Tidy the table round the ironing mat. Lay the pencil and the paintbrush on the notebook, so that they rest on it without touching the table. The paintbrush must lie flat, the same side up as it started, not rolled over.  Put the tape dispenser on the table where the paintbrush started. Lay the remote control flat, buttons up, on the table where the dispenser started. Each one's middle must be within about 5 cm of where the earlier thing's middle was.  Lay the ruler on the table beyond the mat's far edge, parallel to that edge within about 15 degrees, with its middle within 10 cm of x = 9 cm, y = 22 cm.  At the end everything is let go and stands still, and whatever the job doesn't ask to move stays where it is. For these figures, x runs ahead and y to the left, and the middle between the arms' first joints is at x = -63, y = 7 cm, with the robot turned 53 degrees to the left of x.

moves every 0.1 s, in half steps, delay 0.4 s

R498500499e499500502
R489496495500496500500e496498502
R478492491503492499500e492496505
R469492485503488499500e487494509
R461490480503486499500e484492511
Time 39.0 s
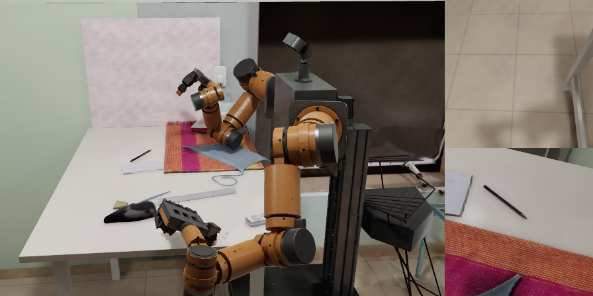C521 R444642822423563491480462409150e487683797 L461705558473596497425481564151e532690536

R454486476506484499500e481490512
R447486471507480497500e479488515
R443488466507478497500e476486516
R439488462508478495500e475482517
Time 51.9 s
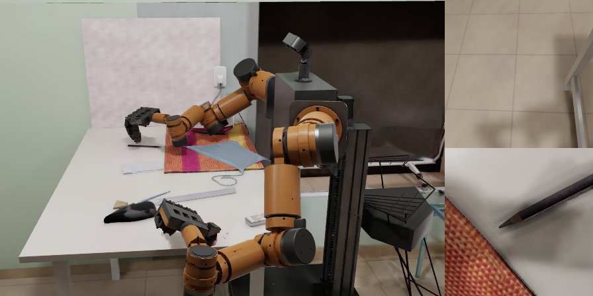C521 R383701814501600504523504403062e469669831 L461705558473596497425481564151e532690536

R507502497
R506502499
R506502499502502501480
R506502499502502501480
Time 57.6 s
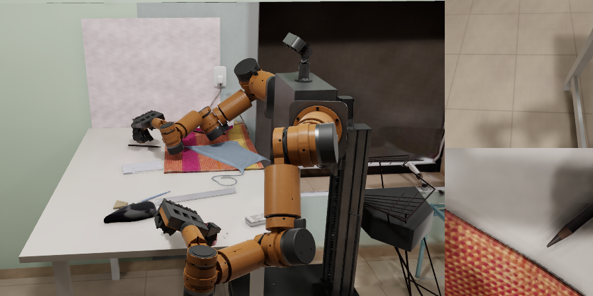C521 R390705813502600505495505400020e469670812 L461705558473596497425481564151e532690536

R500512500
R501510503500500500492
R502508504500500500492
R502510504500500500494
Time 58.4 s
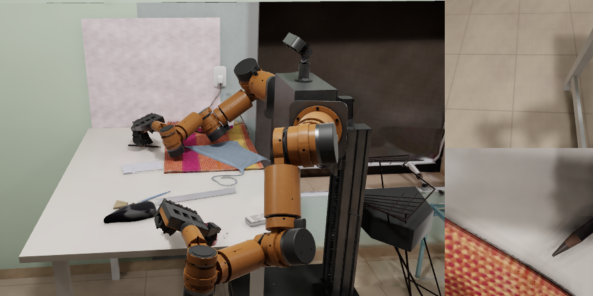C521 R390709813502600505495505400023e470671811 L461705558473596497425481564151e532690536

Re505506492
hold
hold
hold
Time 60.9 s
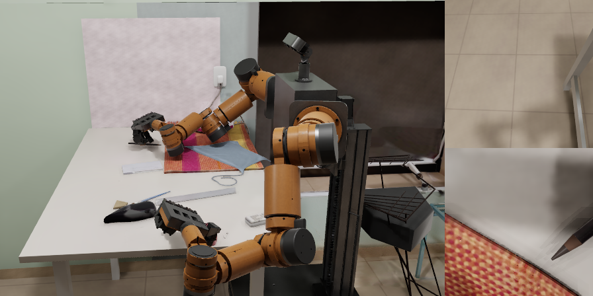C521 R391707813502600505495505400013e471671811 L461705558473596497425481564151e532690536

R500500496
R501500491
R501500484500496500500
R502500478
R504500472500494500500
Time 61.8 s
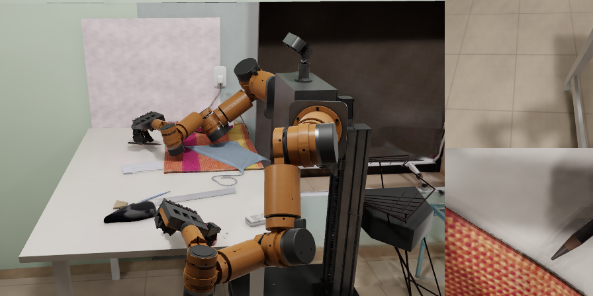C521 R391705810502600505496505400013e471671810 L461705558473596497425481564151e532690536

R500498467500494500500
R501498465497494501500
R501500465497494501500
R503500466500494500500
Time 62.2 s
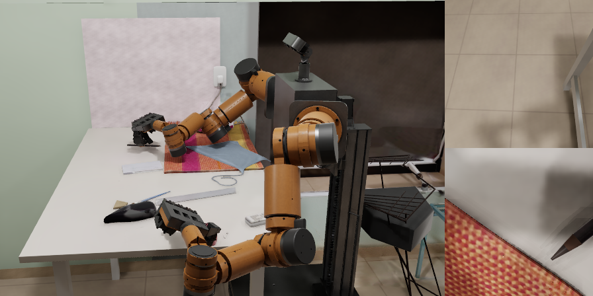C521 R391705802502600505502505400013e471671806 L461705558473596497425481564151e532690536

R503498466500494500500
R501500468500494500500
R501500468498494499500
R503500466498494499500
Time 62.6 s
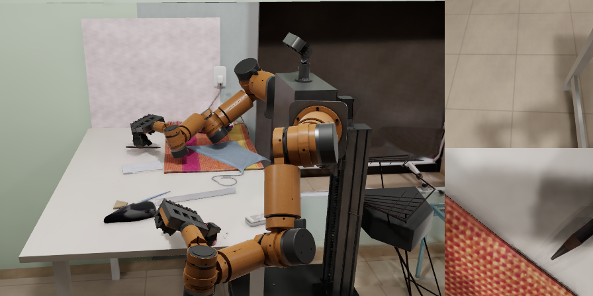C521 R392705796502600504506504400013e472670803 L461705558473596497425481564151e532690536

R503500466499492502500e510504480
R503500466499492502500
R505502465498494499500
R505498465498494499500
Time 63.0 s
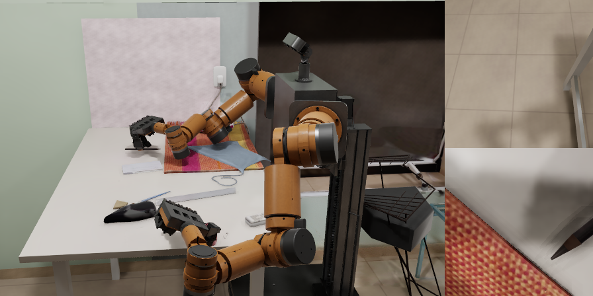C521 R392705788502600503511503401013e473670799 L461705558473596497425481564151e532690536

R504498467500494500500
R506500468500494500500
R507500467498492499500
R507500467498492499500
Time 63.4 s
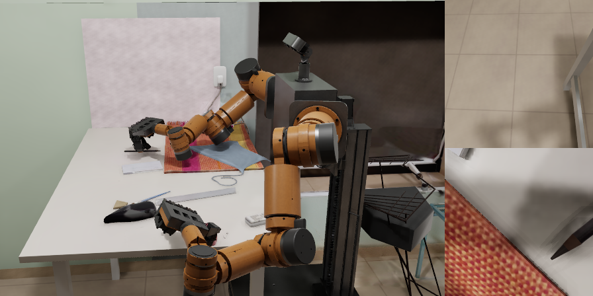C521 R393705780501600503516502401013e475670795 L461705558473596497425481564151e532690536

R507502467500494500500
R509502468500494500500
R511500467497492501500
R511500467497492501500
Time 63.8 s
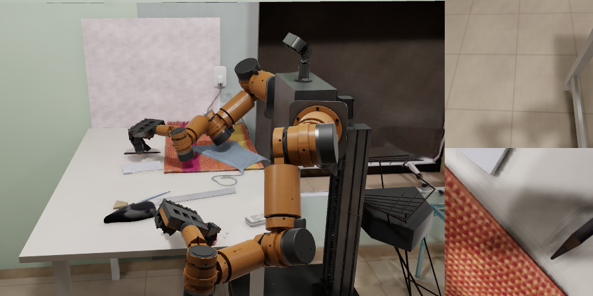C521 R394705774502600502520502402013e476670792 L461705558473596497425481564151e532690536

R510502469498492499500
R510502469500492500500
R510500469500494500500
R510500469498494499500e498490492
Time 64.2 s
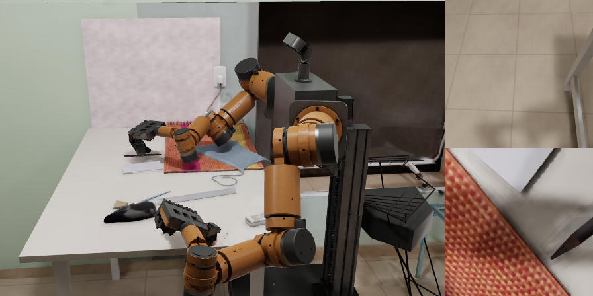C521 R396705766501600501526501403013e478670789 L461705558473596497425481564151e532690536

R511502467498492499500e497492493
R509500470500492500500
R510502469500492500500
R510502469500494500500
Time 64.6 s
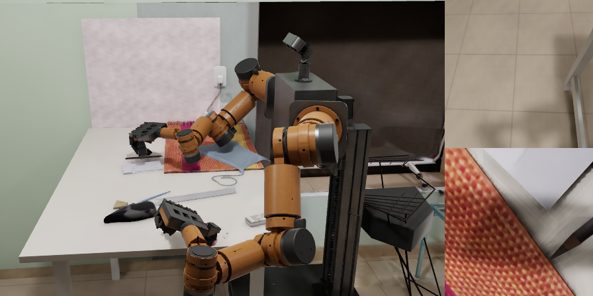C521 R398705760502600500531500405013e479669787 L461705558473596497425481564151e532690536

R509502468498494499500
R507504474498494499500
R505504482
R502508489
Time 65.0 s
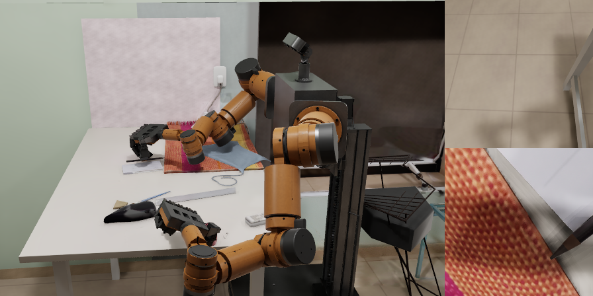C521 R400706754502600500536500407013e479669785 L461705558473596497425481564151e532690536

R500512496e496498502
R501502498500498500512e491494506
R499488497502498501512
R500488496499500502510
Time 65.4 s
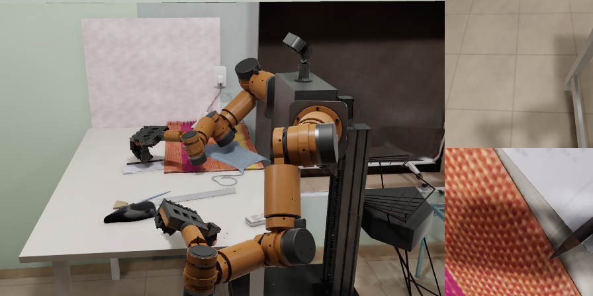C521 R402707748503600500539499408013e481668783 L461705558473596497425481564151e532690536

R502488497500500500506
R501480498
R501470498
R498482499
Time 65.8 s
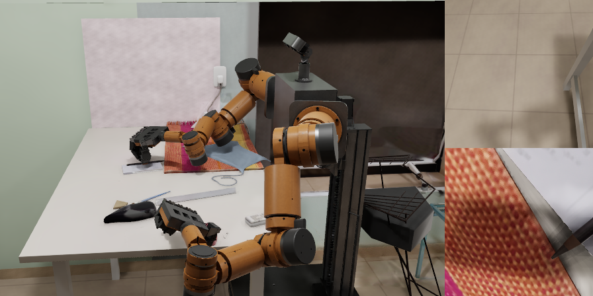C521 R402707748503600500540499408025e480667783 L461705558473596497425481564151e532690536

R498496499
hold
hold
R500484500
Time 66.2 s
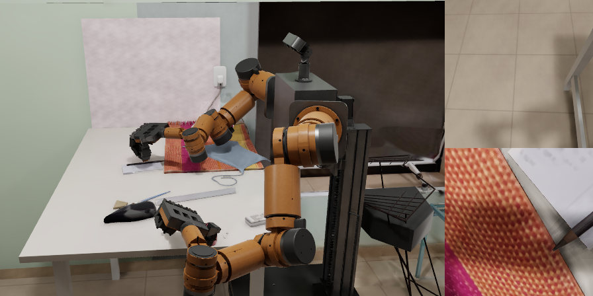C521 R402702747503600500540499408031e479665782 L461705558473596497425481564151e532690536

R500466500
R500476500
R500494500
hold
hold
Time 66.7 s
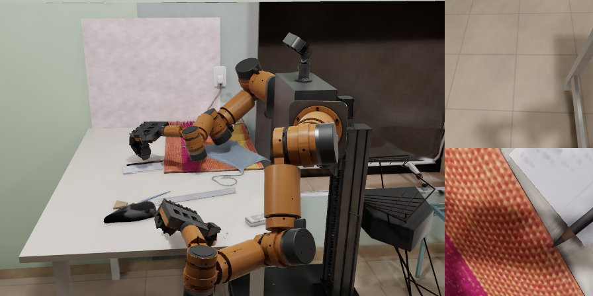C521 R402701747503600500540499408031e479665782 L461705558473596497425481564151e532690536

L498498503e497500501
L490492515502502501500e493498503
L482486531502506504500e487496506
L477478547504510505500e480494506
L472468563504512505500e473490509
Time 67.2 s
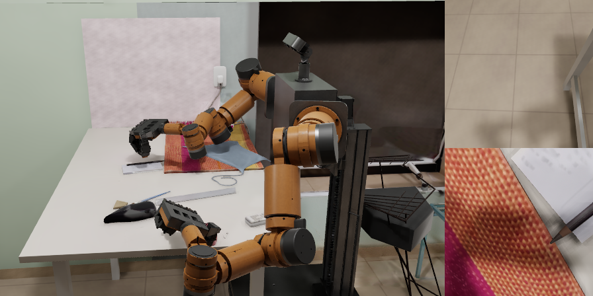C521 R402698747503600500540499408031e478664783 L461705558473596497425481564151e532690536

L469460575505516508500e468488510
L469452587506518509500e464484513
L474444597507520507500e461482513
L480438606507522507500e458480514
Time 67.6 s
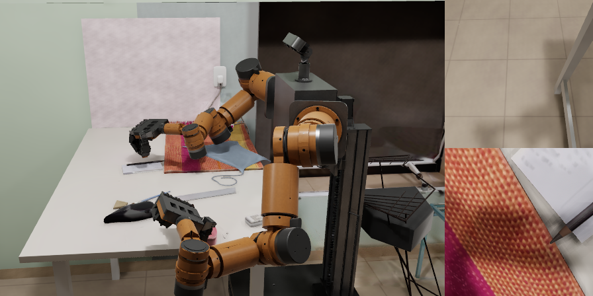C521 R402698747503600500540499408031e478664783 L457701567470596500429478567151e528689537

L488434613507522507500e457476515
L498430615507524507500e457472515
L509428617506526506500e455468512
L522428618506528506500e455464512
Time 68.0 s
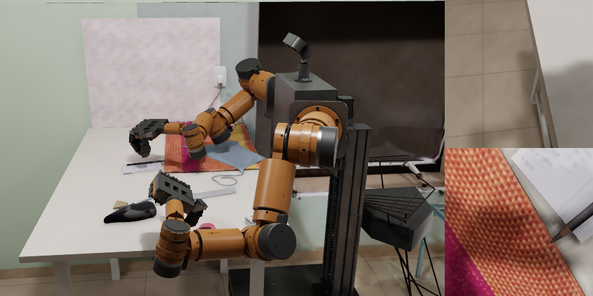C521 R402698747503600500540499408031e478664783 L452692583466594508439471573151e522687539

L535430612505528503500e458462511
L547432605502528501500e460458508
L557438600502526501500e461454506
L565446591501526498500e466456505
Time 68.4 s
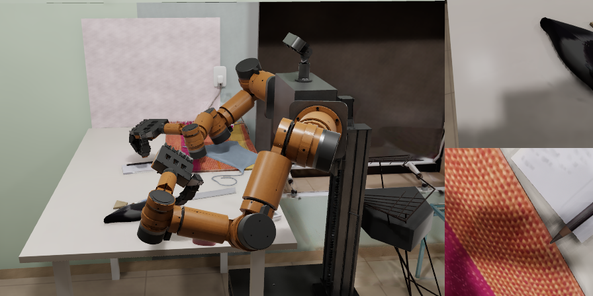C521 R402698747503600500540499408031e478664783 L452675611465591521456464582151e512680543

L570454580498526496500e467452503
L575460569494522494500e469450500
L577470558493520493500e473452497
L574478547493520493500e476452497
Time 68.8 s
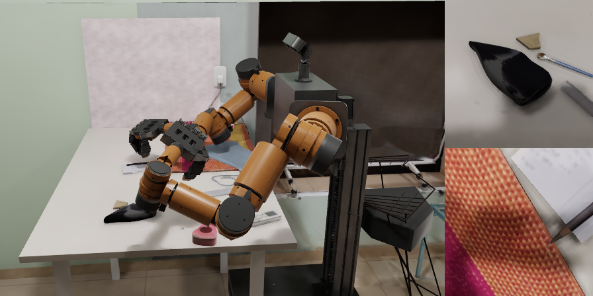C521 R402698747503600500540499408031e478664783 L461663632469590529471462588151e504672544

L572484536491518492500e479454496
L567490528491514492500e484456495
L562494522491512492500e487458494
L555498514488510493500e489462495
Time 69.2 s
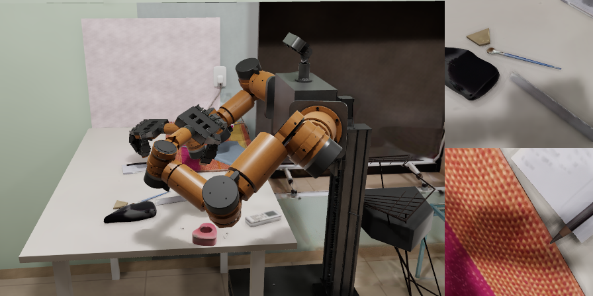C521 R402698747503600500540499408031e478664783 L477654647478593531485466593151e498662544

L547502508490508494500e492466495
L538502507492506495500e494472494
L530502505492504495500e496476495
L521502501495502497500e498484496
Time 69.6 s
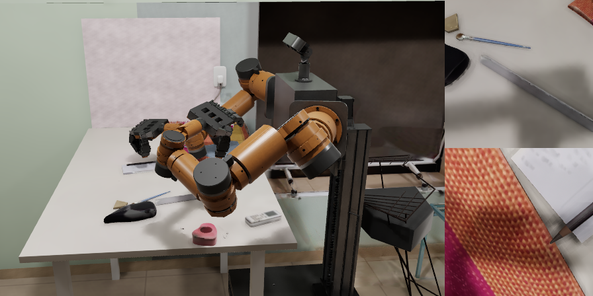C521 R402698747503600500540499408031e478664783 L493652654489596526494474596151e494652543

L512502500e500492496
L504500500e501496498
hold
hold
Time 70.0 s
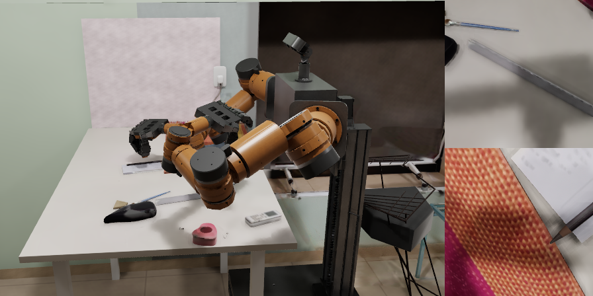C521 R402698747503600500540499408031e478664783 L500652655494598520497480598151e492646543

hold
hold
L481508504497496498460
L462514507492492497460
